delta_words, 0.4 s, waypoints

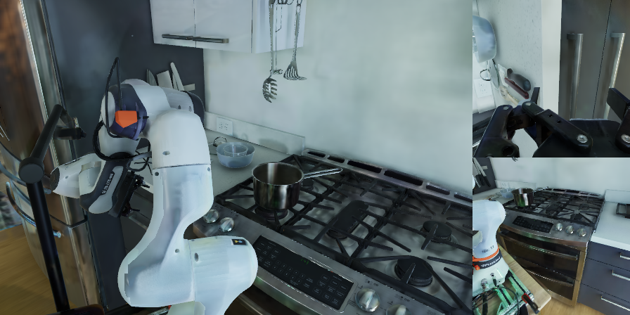R -344 639 1063, 53 57 63, -38 82 -42, 88. Camera 645, 0 41 91, 100 0 0

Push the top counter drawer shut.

R right 9 down 1 near 11 tipnear 1 cw 1 close 1
